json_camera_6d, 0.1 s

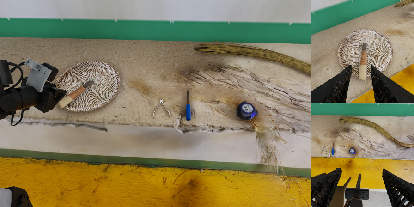R 376 -71 408, 5 11 99, 100 5 -5, 94. L -308 -42 691, 36 -23 91, 86 47 -22, 43. Camera 622, -3 -58 -81
{"right": {"position": [0.376, -0.071, 0.408], "rotation": [0.052, -0.993, 0.106, 0.998, 0.046, -0.050], "gripper": 0.094}, "left": {"position": [-0.308, -0.042, 0.691], "rotation": [0.372, -0.855, -0.360, 0.856, 0.466, -0.222], "gripper": 0.043}}

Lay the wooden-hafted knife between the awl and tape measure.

{"right": {"position": [0.376, -0.071, 0.408], "rotation": [0.052, -0.993, 0.106, 0.998, 0.047, -0.051], "gripper": 0.094}, "left": {"position": [-0.301, -0.036, 0.721], "rotation": [0.367, -0.876, -0.313, 0.847, 0.454, -0.278], "gripper": 0.044}}
